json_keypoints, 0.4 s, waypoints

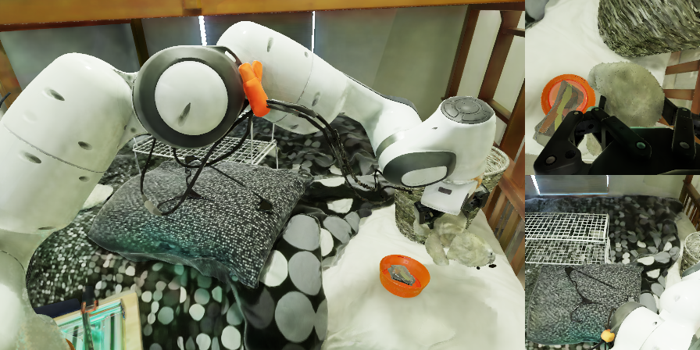R 830 -9 171, 42 17 -89, 86 -40 33, 73. Camera 230 -347 621, 33 81 -49, 92 -40 -4
{"arm": {"points": [779.7, -28.7, 278.2, 790.1, 9.9, 155.8, 870.1, -27.0, 186.5]}}

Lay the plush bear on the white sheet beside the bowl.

{"arm": {"points": [826.1, -85.9, 198.6, 857.6, -57.7, 83.1, 900.4, -85.5, 100.5]}}
